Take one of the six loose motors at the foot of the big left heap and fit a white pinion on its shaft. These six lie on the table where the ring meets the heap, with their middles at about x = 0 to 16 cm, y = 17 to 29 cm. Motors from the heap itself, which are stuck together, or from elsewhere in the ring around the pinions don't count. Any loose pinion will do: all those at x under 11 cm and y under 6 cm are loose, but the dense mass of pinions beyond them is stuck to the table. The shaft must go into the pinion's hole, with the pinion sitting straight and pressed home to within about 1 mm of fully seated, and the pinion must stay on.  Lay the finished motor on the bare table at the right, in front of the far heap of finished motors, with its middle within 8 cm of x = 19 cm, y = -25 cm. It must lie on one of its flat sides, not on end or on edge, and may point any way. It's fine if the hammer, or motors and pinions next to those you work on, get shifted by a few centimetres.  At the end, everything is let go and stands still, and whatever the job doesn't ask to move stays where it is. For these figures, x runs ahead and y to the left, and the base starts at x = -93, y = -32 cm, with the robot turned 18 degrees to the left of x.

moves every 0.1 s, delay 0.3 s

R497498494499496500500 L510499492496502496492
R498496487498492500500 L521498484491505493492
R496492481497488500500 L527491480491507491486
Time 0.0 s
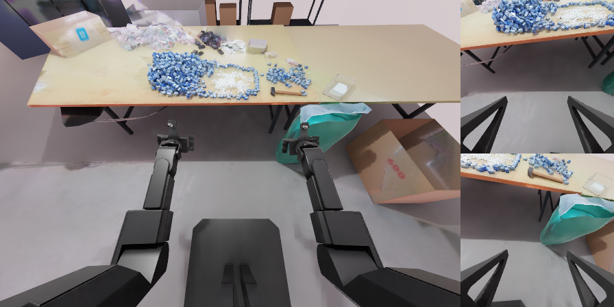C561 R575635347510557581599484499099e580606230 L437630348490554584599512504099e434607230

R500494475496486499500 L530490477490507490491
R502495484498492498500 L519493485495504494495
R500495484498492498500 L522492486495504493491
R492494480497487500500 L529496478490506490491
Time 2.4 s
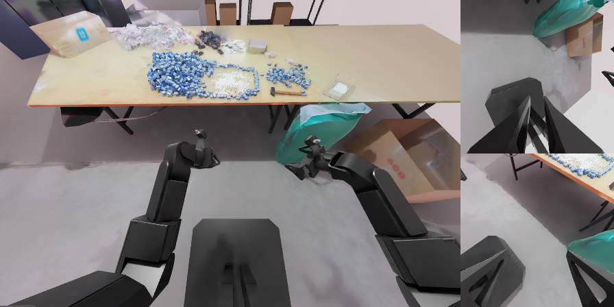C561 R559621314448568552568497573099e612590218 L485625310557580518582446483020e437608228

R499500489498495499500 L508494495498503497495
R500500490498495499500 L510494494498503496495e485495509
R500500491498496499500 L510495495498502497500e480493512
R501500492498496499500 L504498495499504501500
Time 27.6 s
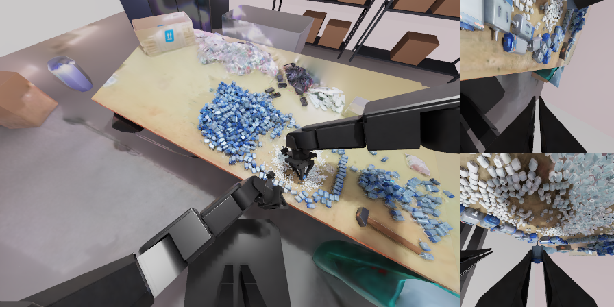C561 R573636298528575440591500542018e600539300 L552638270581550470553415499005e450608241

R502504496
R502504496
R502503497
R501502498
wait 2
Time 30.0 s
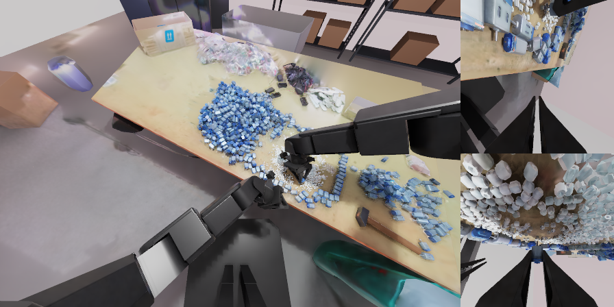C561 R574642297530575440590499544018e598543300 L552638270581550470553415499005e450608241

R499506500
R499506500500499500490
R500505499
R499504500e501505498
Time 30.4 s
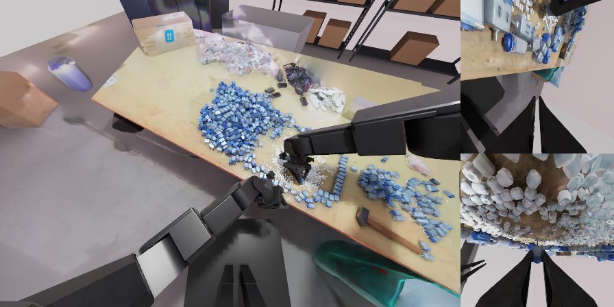C561 R574643297530574440590499544018e598544300 L552638270581550470553415499005e450608241

R500503500
R499503499
R499503499
R499503499
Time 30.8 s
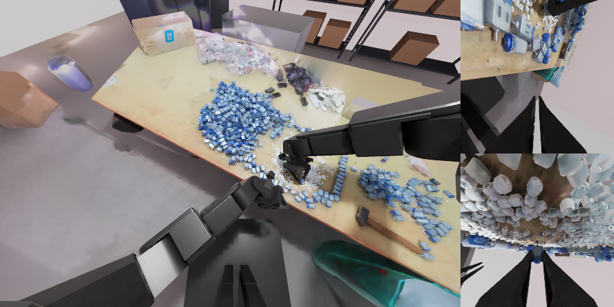C561 R574644297532574441589499546018e597545300 L552638270581550470553415499005e450608241

R499503499
R499503499
R499503499
R499503499
R499503499
R499503499
R499503499
R499503499
R500492498501501502490
R500481498
R506473498507498507490
R514468503514498511490
R522467501516499512490
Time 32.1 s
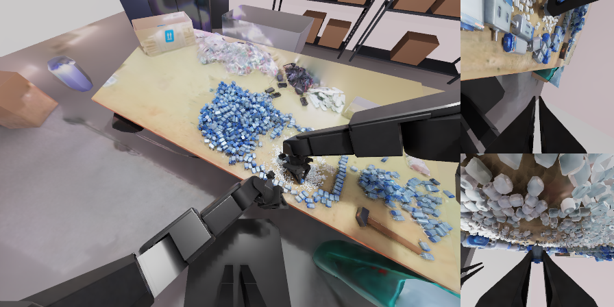C561 R574644296532574440589499546018e599544299 L552638270581550470553415499005e450608241

R520471497516497513490
R519477495516497514490e552480454
R521481495516497514490e550485448
R525490492516499514490
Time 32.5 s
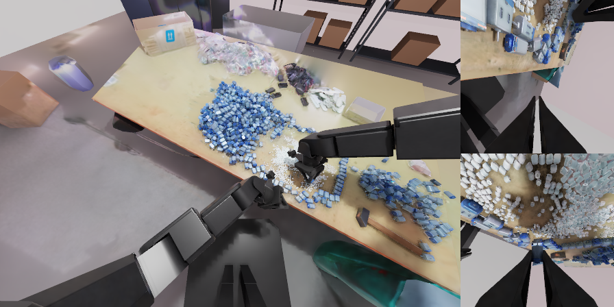C561 R581636295524586455587502550018e613535291 L552638270581550470553415499005e450608241

R528498485514498513490
R530499487514498513490
R533499490515499512490
R535499489514500511490e523488450
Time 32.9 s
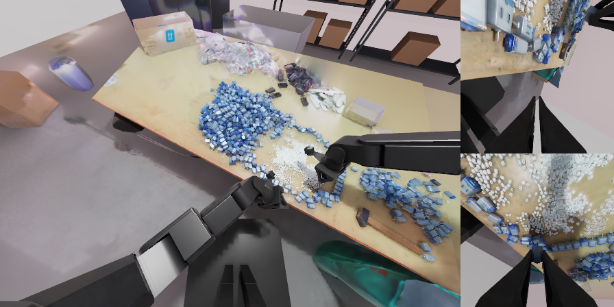C561 R590632294508597479582505556018e631529274 L552638270581550470553415499005e450608241

R536500489514500510490e519489454
R538500492515500510490
R540499494516500510490
R541500494516500510490
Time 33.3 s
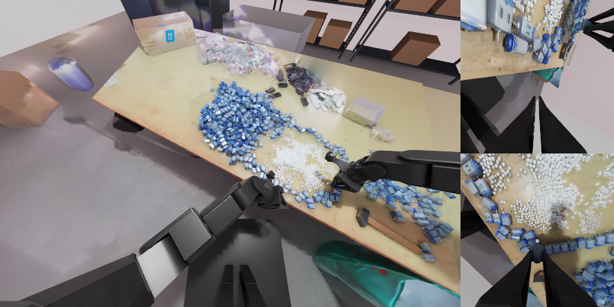C561 R600633289489599499577509563018e640524256 L552638270581550470553415499005e450608241

R543502490514500509490
R544502490513500508490
R545504488513500508490
R546504487514500508490
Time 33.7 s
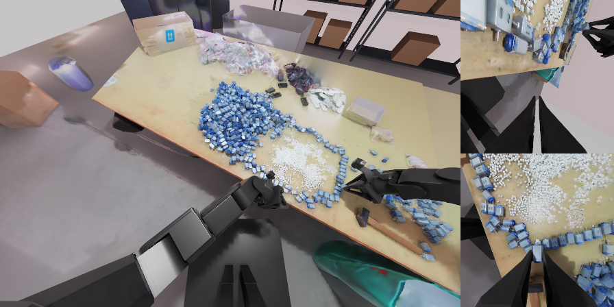C561 R611633288469593522573508568018e644521245 L552638270581550470553415499005e450608241

R546505486513500508490
R539514488511500507490
R531523492509500504490
R514523496505498502490
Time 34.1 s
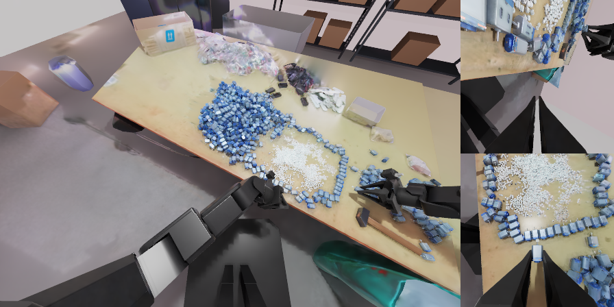C561 R624633285453578541569504572018e645522243 L552638270581550470553415499005e450608241

R506519499502499501490e495522507
R505514502502500501490e497518502
R504513504503501501490
R501509509504500501490
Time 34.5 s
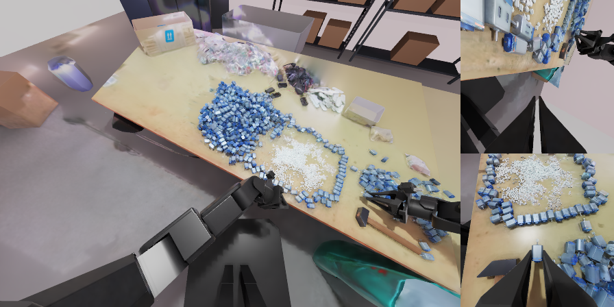C561 R633640281447570548568502573018e643530248 L552638270581550470553415499005e450608241

R500508507
R501505506
R501505506
R500505506
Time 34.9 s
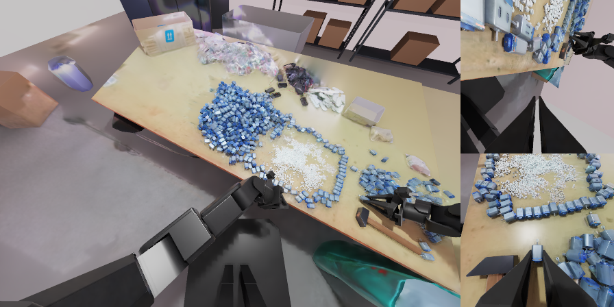C561 R633645279445568549567502574018e641537249 L552638270581550470553415499005e450608241

R499507506
R499504505
R500501505
R501500504
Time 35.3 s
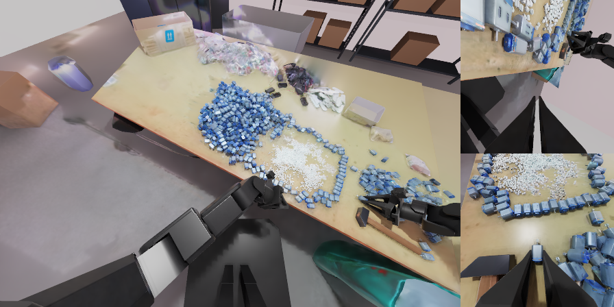C561 R634647280445568549567501574018e640539250 L552638270581550470553415499005e450608241

R500499504
R500500504
R499499504
R499500504
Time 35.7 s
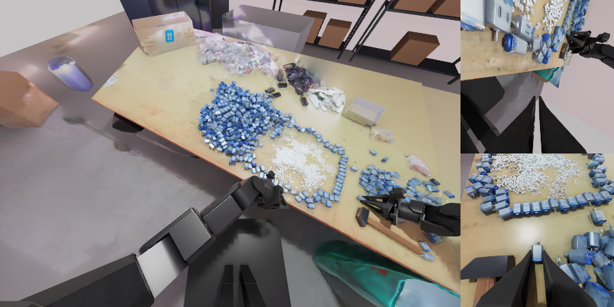C561 R634648280445568549567501574018e640540251 L552638270581550470553415499005e450608241

R499499504
R499500503
hold
hold
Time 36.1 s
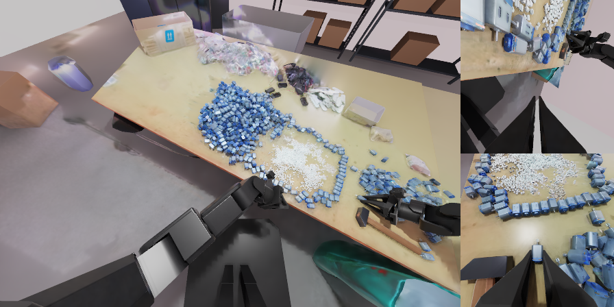C561 R634648280445567549568501574018e640540251 L552638270581550470553415499005e450608241

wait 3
R500500500501500500516
R500500500501500500516
R500500499500500500515
hold
hold
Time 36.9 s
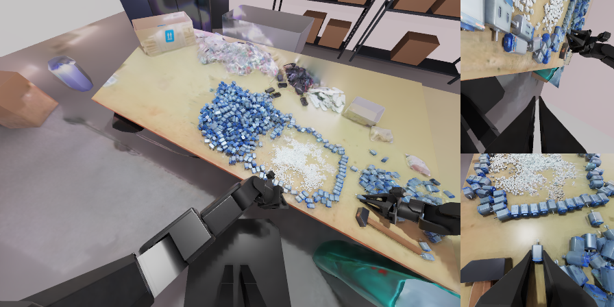C561 R634648281445567550568500574024e640541251 L552638270581550470553415499005e450608241

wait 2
R501492499
R503483497
R507471495
R516462495
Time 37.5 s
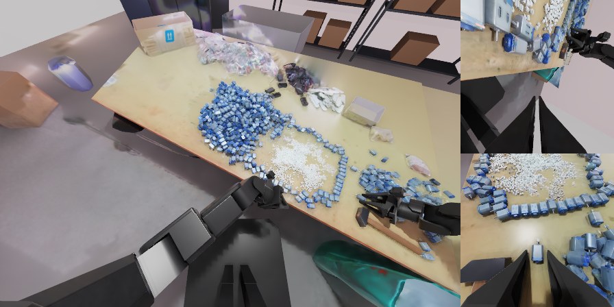C561 R634648281445567550568500574033e640540250 L552638270581550470553415499005e450608241

R516464497
R510470498
R502482501
R501490504
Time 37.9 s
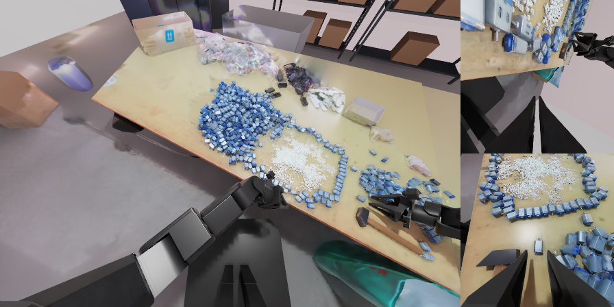C561 R637639277445568549568501573033e643532246 L552638270581550470553415499005e450608241

R500495505
R501495505
R501495505
R501495505
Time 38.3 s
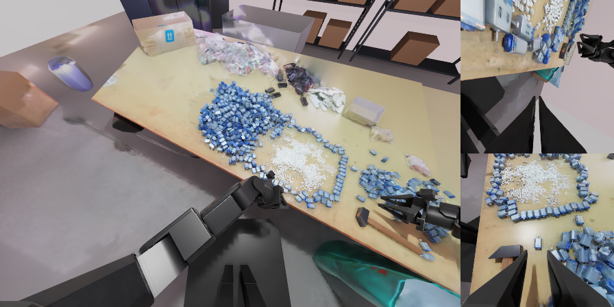C561 R638635276445567550568501573033e644527243 L552638270581550470553415499005e450608241

R502496503
R502498501
hold
hold
hold
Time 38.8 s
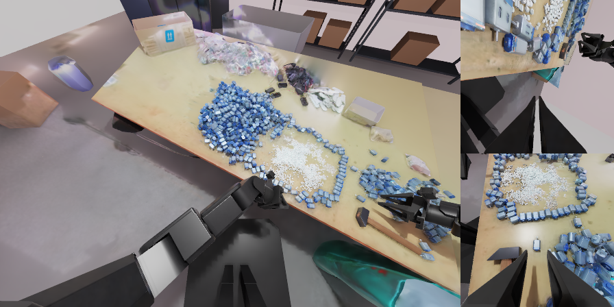C561 R638634277445567550568500573033e644527243 L552638270581550470553415499005e450608241

hold
hold
hold
hold
